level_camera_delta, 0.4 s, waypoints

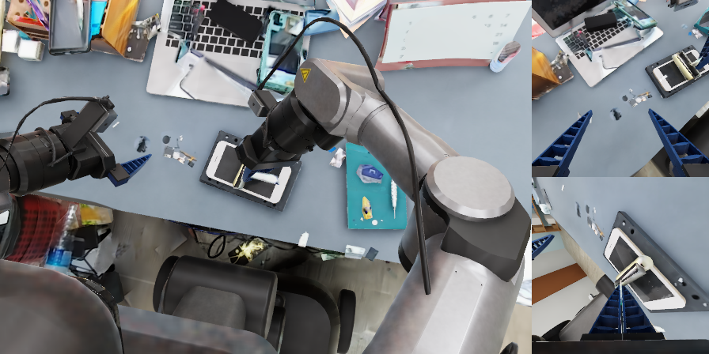R -137 805 96, -60 72 -36, 72 67 15, 2. L -358 765 169, 43 81 39, 67 0 -74, 100. Camera 863, -13 98 12, 99 13 0

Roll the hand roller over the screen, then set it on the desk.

R516506495500500497498 L500500500500500500501
